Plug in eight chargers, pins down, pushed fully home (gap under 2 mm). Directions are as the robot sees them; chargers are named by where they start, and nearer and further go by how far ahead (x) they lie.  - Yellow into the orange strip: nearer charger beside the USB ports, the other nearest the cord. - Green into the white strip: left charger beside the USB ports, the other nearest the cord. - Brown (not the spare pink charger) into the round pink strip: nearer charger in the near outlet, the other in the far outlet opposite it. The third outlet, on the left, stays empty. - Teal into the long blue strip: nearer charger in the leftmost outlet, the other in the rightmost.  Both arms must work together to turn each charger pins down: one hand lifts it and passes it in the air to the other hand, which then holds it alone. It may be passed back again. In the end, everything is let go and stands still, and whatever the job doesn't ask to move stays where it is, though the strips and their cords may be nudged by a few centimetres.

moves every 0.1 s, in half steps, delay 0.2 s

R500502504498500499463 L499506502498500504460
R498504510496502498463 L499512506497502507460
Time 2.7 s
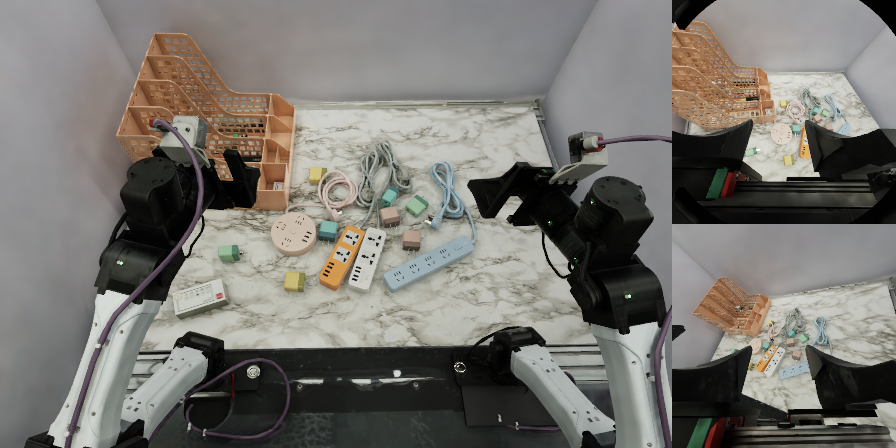C561 R570647353464518592589537527086 L460648364531524592594481473087

R493514530489504495473 L496538514490506522467
R489522548483506490500 L492560523483510536494
R476534568474506484500 L488592527472518556500
R466536579472508479500 L481616531465526567500
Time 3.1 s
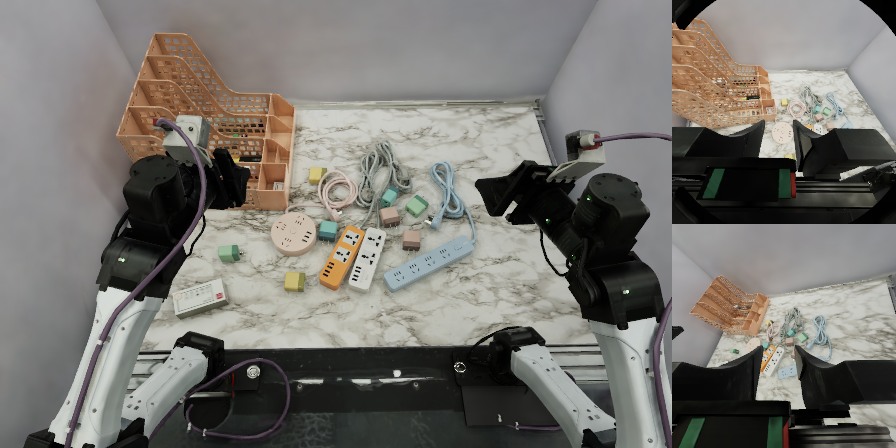C561 R569649355465521591589537526050 L460650365531527591595484473045

R452538577475508473500 L478628525461538577500
R444542574477506468500 L475628517458548578500
R431546559482504463500 L473622505457558575500
R424546551485502460500 L470612497460564569500
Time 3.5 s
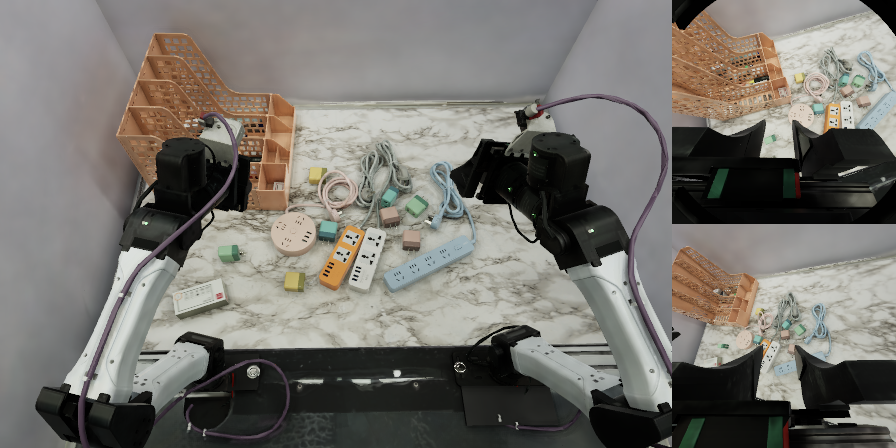C561 R561660367468543585593531520050 L458670371527555579593506465044

R412544534491498456500 L471606491458572562500
R404546527494496455500 L473600488457578555500
R397548508497492453500 L474598479455586545500
R393548498502490452500 L477596474454590538500
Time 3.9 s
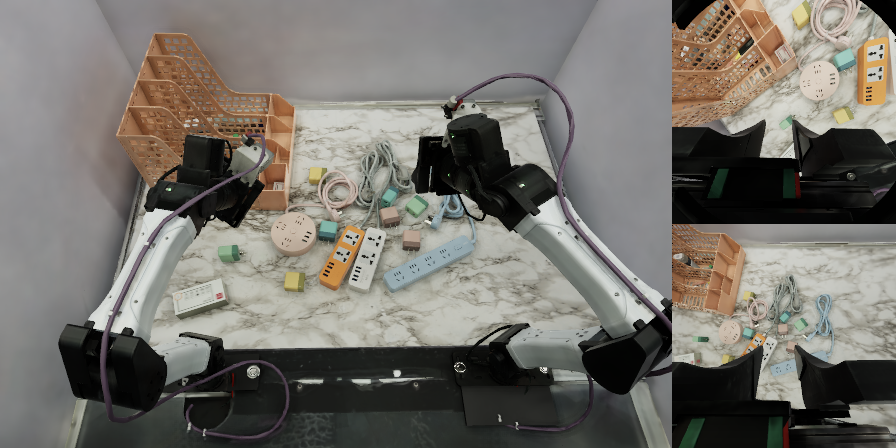C561 R544674374476561575597511522050 L453695371521584550572521434044

R392544481506486452500 L481592465453592527500
R392542471510484454500 L485588460450592517500
R396540459514482456500 L492576465460578506500
R396538448517480457500 L496566470470564499500
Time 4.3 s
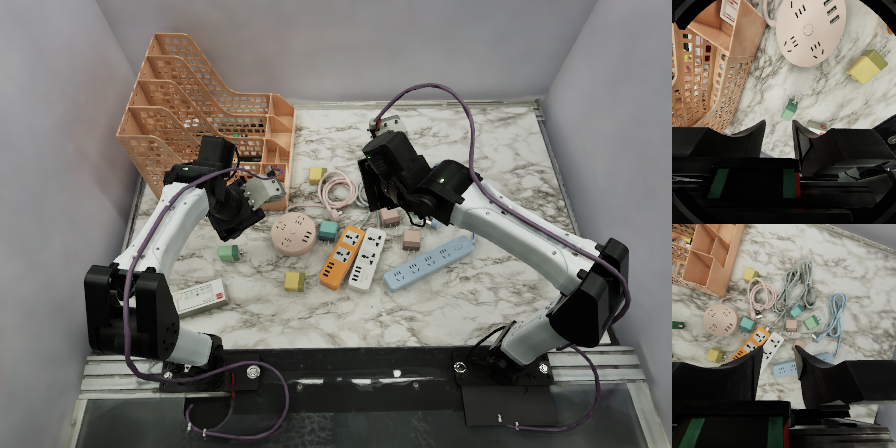C561 R526685372481568571594492532050 L450711367518596521542512410044

R401534437521478459500 L503544479483542494500
R406532431523478460500 L506530481490526493500
R423520437524480467500 L506520483493516492500
R438512443524484471500 L506510487494510493500
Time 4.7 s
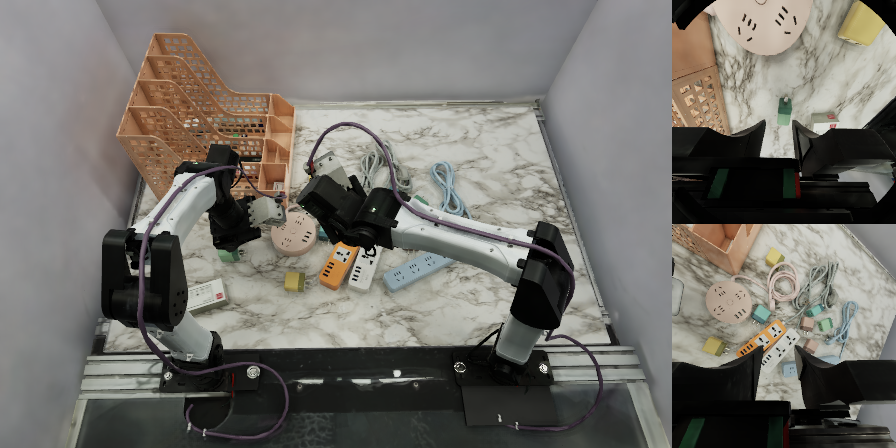C561 R506697360485569571583470547050 L448722364518598501515499401044

R465496466520490480500 L507506490495506491500
R480484482519496487500 L507504490494504493500
R495476498514500493500 L507504490494504493500
R500474504513502495500 L508504488494502493500
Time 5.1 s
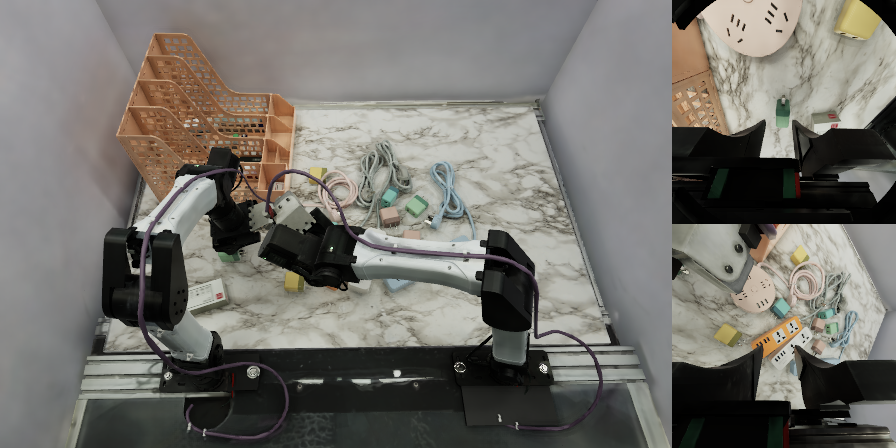C561 R497702351485567573574459553050 L448723364518598501512499401044

R502476505511502496500 L505504489494502493500
R500478504511502496500 L505502489494502495500
R501478503509502495500 L502502490
R499478502508502497500 L501500492
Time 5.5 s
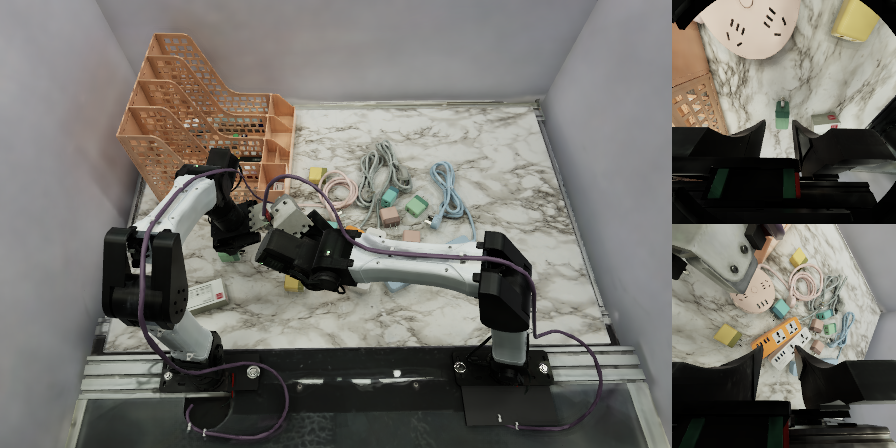C561 R497702351486566574574457552050 L449723363520598500511498401044

R499482502508500497500 L500498496
R502490501
R504496500
hold
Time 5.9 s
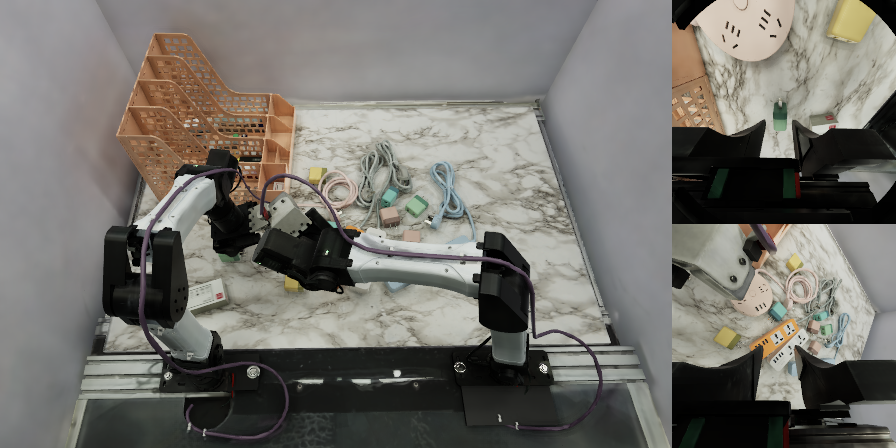C561 R497699352487563577574455550050 L449724362521598498510496401044

L500498504
L500498504
L500498504
L500498504
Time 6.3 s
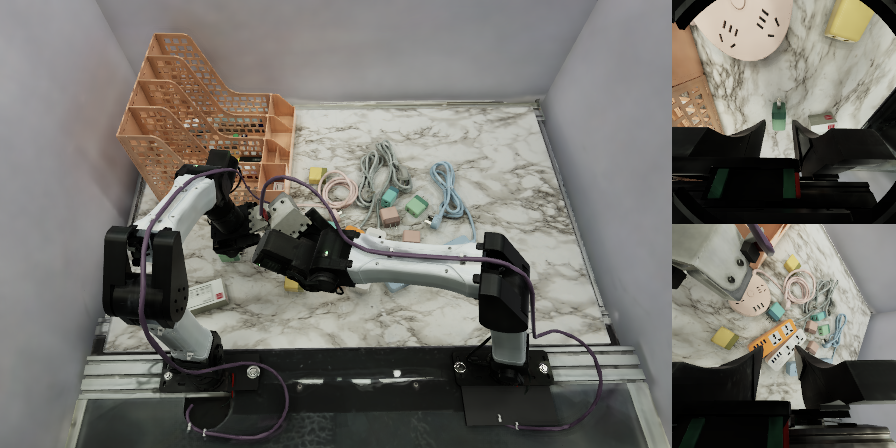C561 R497699352488562577573453549050 L449724362521598498510495401044

L500498504
L500498504
L498498504
L498498504
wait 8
L496506498
L495512498501502503500
L493526497
L493538497
L492542494
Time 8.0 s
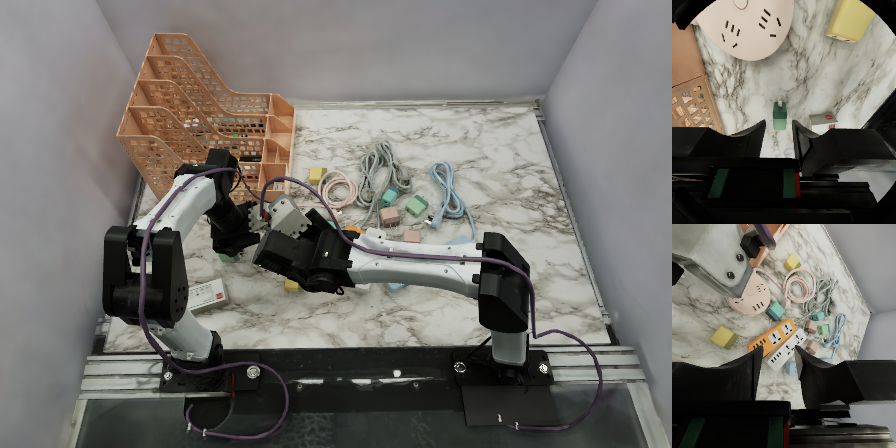C561 R497699352488563577573453549050 L449724363522598498510496401044

L492542494
L495536498
L495534498
L495534498
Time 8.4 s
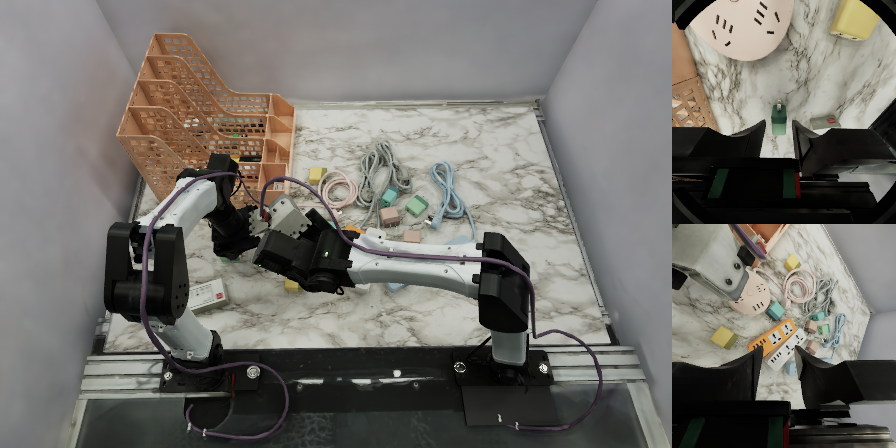C561 R497699352488563577573453549050 L449728362521598497510495401044

L495532496
L495530496
L495530496
L494526493
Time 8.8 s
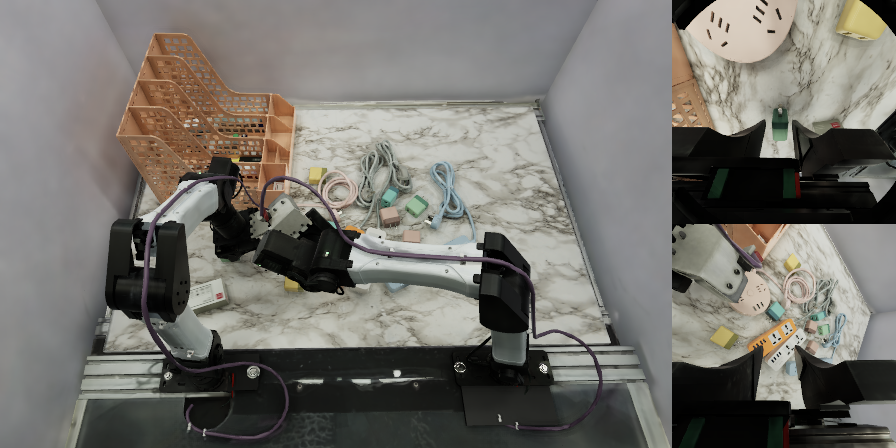C561 R497699352488563577573453549050 L449730363522598498510496401044

L495522491
L495518491
L495516491
L495514491
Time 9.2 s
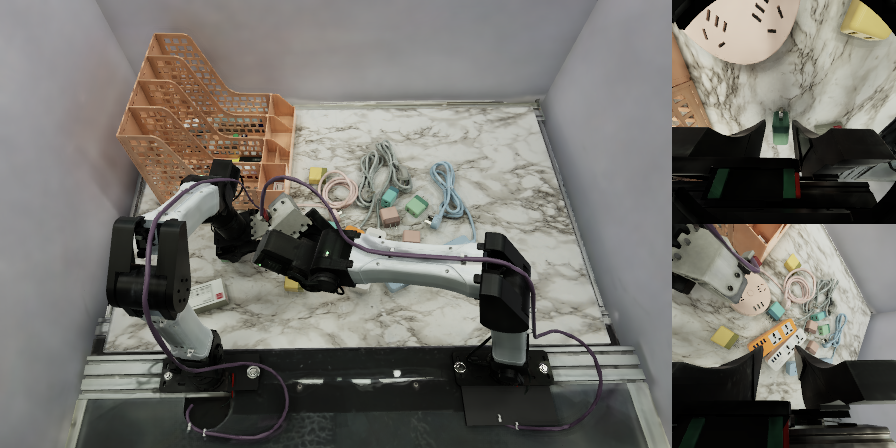C561 R497699352488563577573454550050 L449732363522598498510496401044

L493514490
L495512491
L495506496
hold
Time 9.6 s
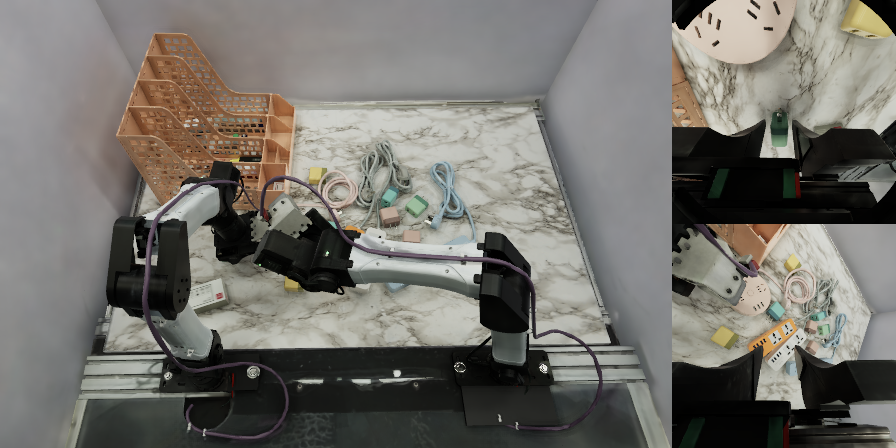C561 R497699352488563577573454550050 L448734362521598497509495401044

hold
hold
hold
hold
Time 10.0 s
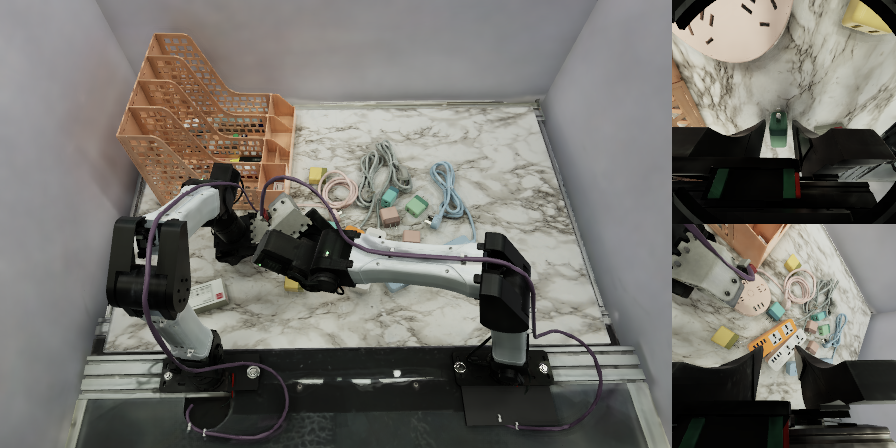C561 R497699352487563577573454550050 L448734362520598498509496400044

L501500498500500500460
L501500498500500500460
L501500498500500500469
L501498498500500500475
L501498498500500500475
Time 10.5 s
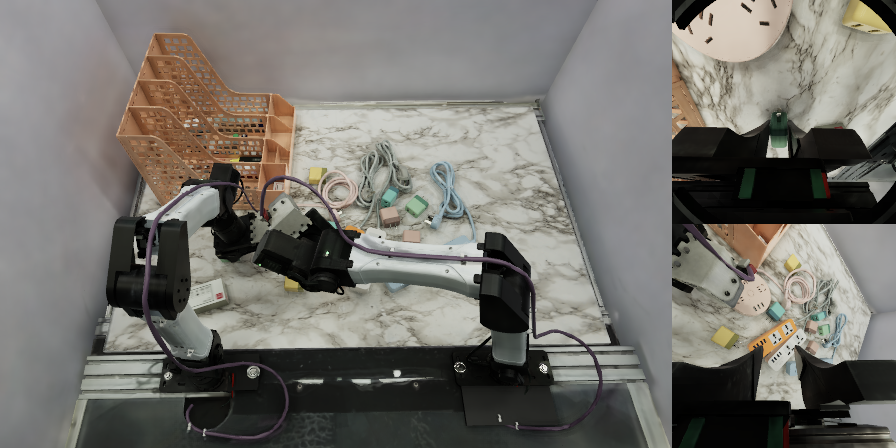C561 R497699352487563577573454550050 L448734362520598498509496400027

L501498498500500500475
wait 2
L501490498
L502482501
L507454499498494499490
L513428501497486497490
L535420505487458490490
L557422506478432481490
L579440496465410475490
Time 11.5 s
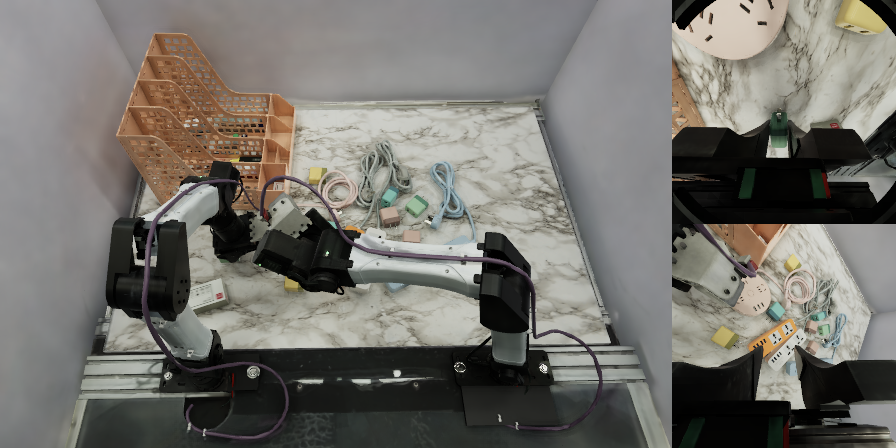C561 R497699352487563577573454550050 L448731361520598496512494401027

L596454487452400469490
L607462483443394470490
L611458487439390470490
L613450492435390473490
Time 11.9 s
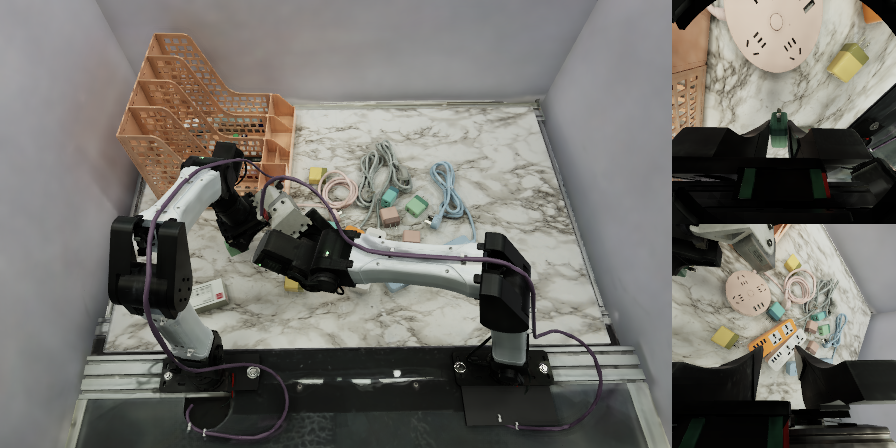C561 R497699352487563577573454550050 L455723364529596495545482413027

L616446496433390474490
L619442499429392477490
L619442499426394479490
L619438504422398482490
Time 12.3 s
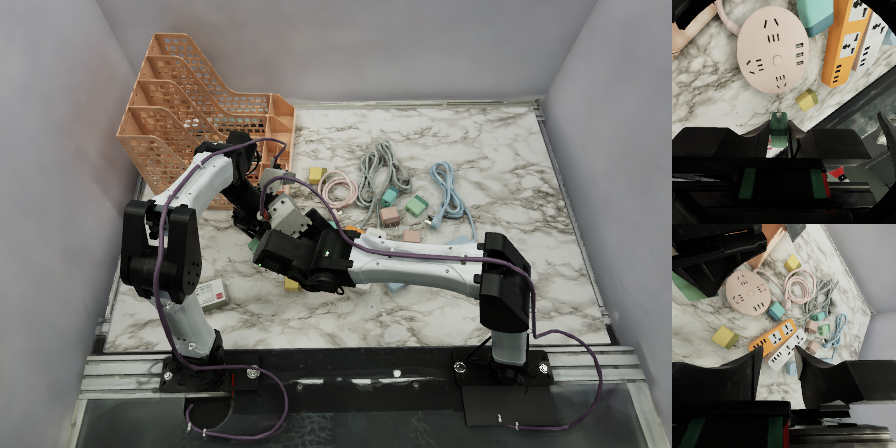C561 R497699352487563577573454550050 L470718364543589488579456458027

L617436509420400483490
L605438511425412486490
L594442512431422488490
L573452509445442490490
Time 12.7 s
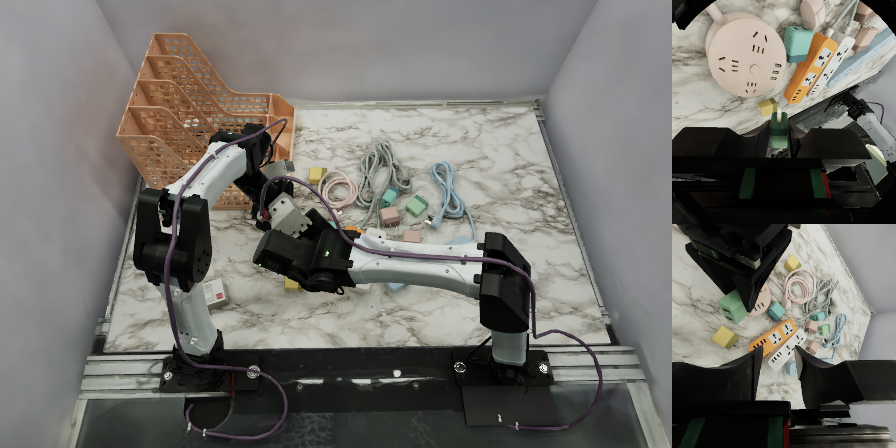C561 R497699352487563577573454550050 L483713365554582482584448511027

L556460508458458490490
L540468505471474491490
L530474503482484492490
L525476503488490492490
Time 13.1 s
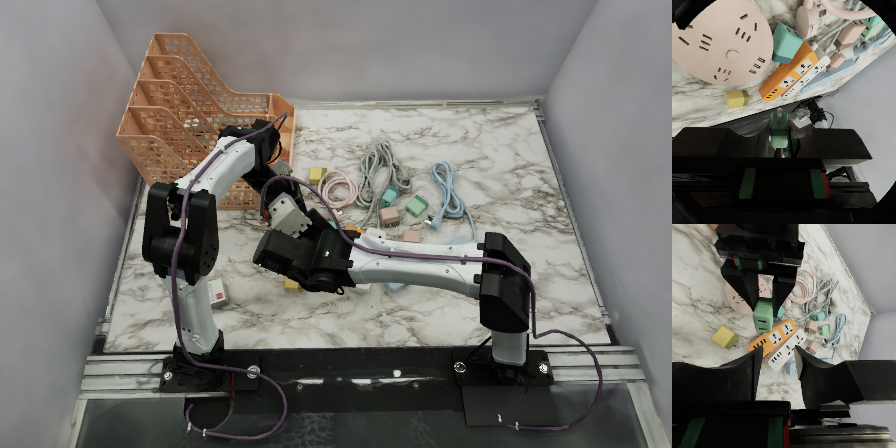C561 R497699352487563577573454550050 L489710365559578480578452541027

L523478504493494492490
L521480503493496490490
L521480503495498491490
L519482502495498491490
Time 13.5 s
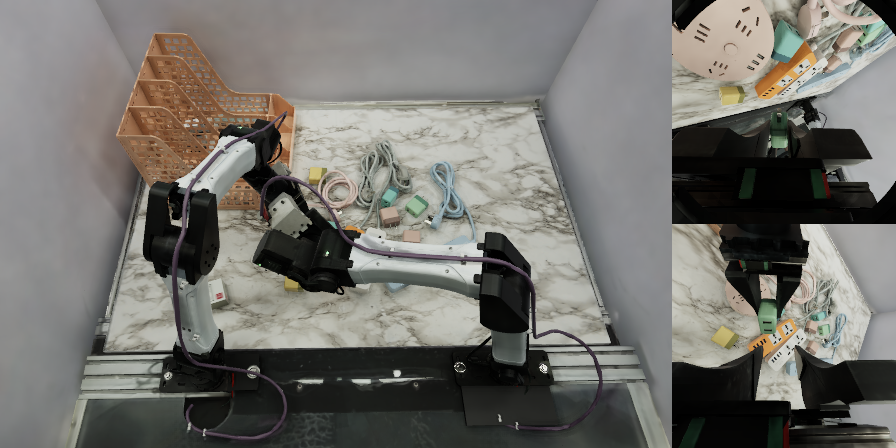C561 R497699352487563577573454550050 L490710366559578479577453544027

L513488501496498494490
L505496498
hold
hold
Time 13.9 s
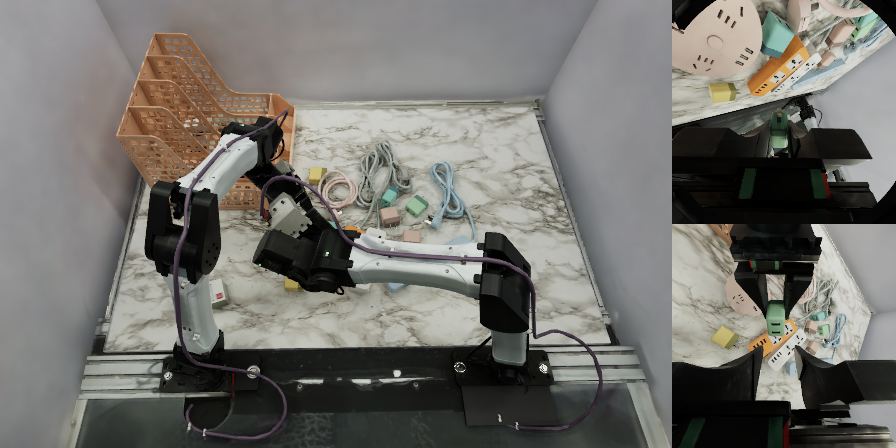C561 R497699352487563577573454550050 L493707366563575478574451546027

hold
L497502501
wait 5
R499502502
R498502505
R492504514499500502500
R487506523498502504500
R485510533
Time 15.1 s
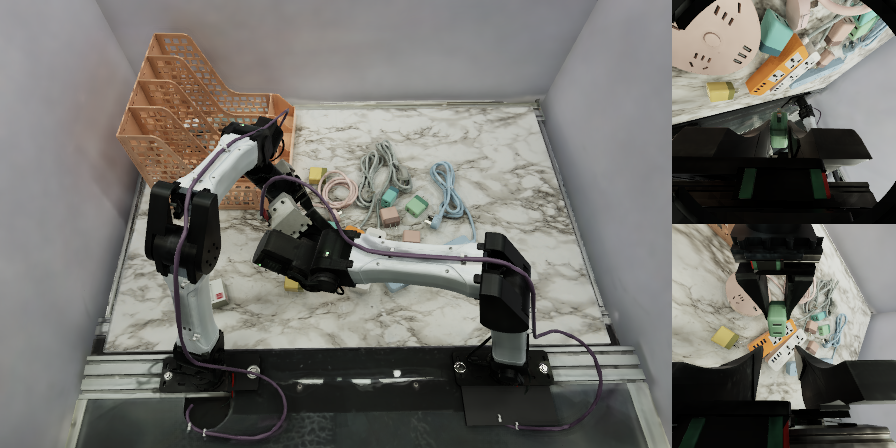C561 R497699352487563577573454550050 L493707366563575478574451547027

R483512538498502504500
R481514542
R481514537
R479512532500500504500
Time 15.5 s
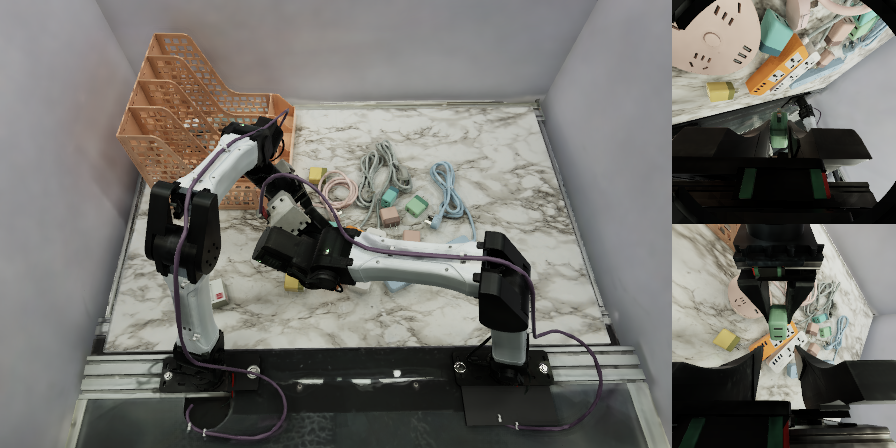C561 R496699354486563577574455550050 L493707366563575478574451547027

R480510530
R481510531
R485512533
R487514529
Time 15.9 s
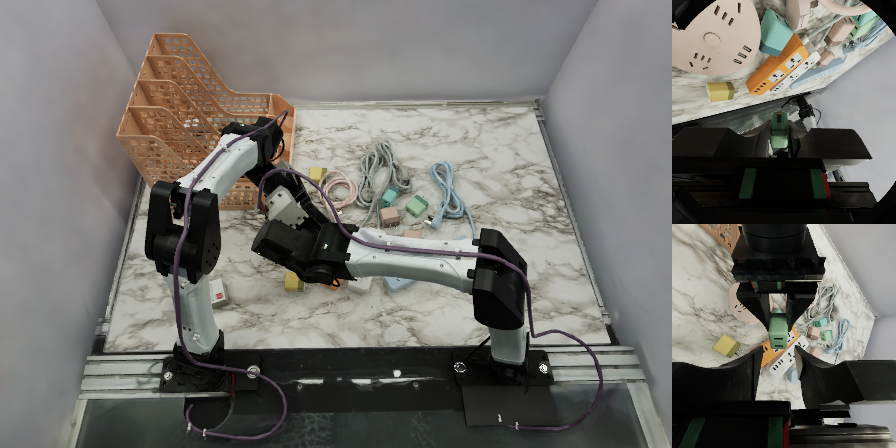C561 R494700357485562577574456551050 L493707366563575478574451547027

R486514526
R486510522
R486506520
R488506517
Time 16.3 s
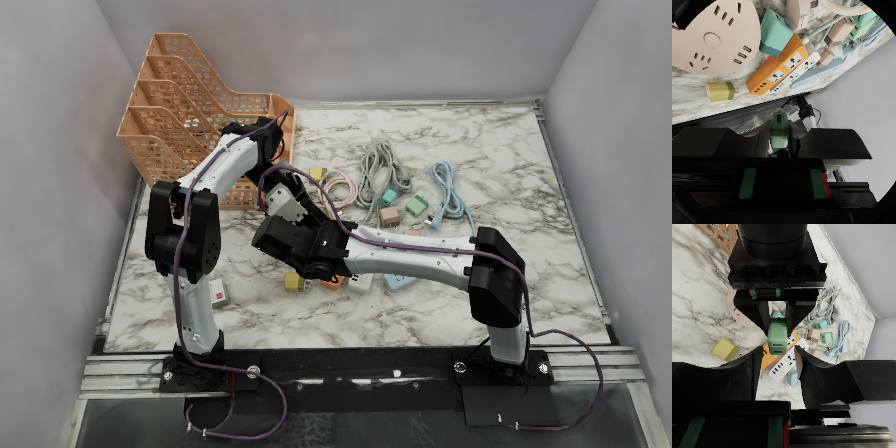C561 R494701358485562577574455551050 L493707366563575478574451547027

R490506517
R490506517
R493506516
R496504509
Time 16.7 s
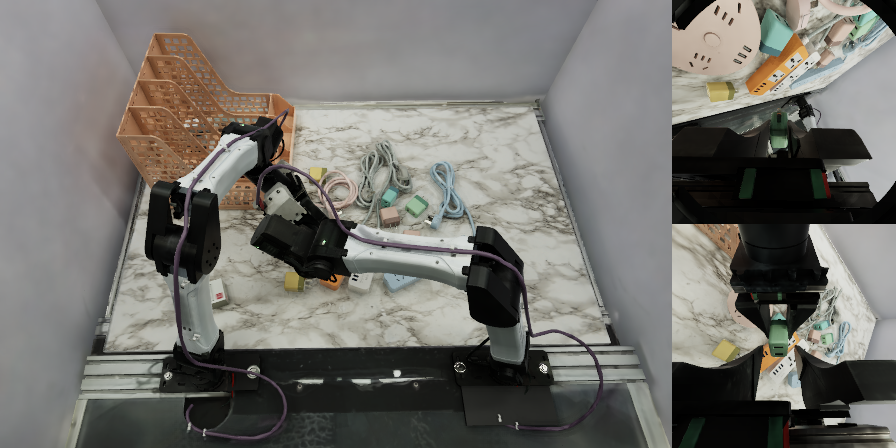C561 R493701359485562577574456551050 L493707366563575478574451547027

hold
hold
hold
hold
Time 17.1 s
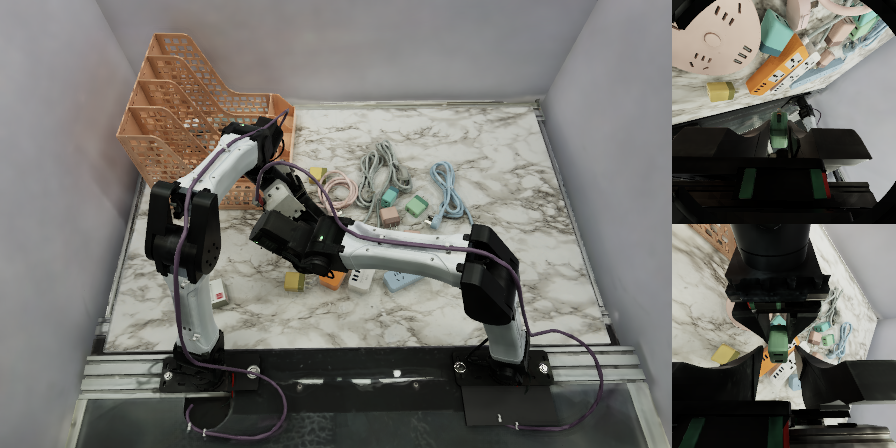C561 R493702361485562577575456550050 L493707366563575478574451547027

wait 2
R500500500500500500460
R500500500500500500460
R500500500500500500460
R500500500500500500474
R500500500500500500474
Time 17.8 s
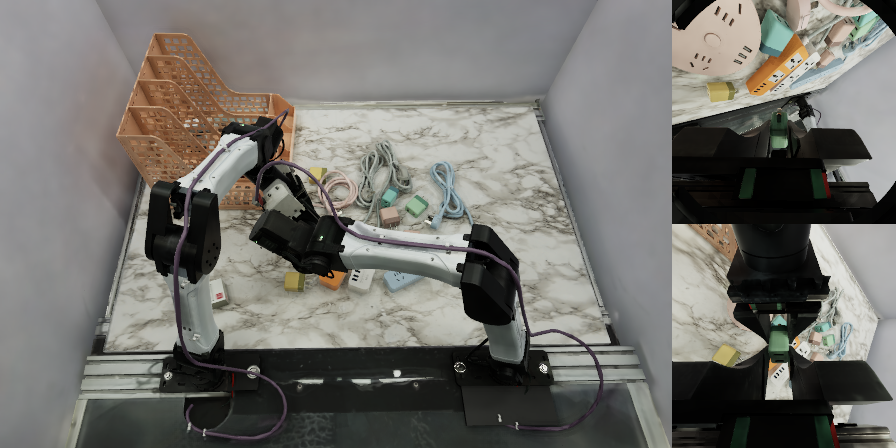C561 R492702361485563577575457550027 L493707366563575478574451547026

R502500501500502500474
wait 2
L498502499500502500518
L498502499500502500518
L500502500500502500517
L501500498
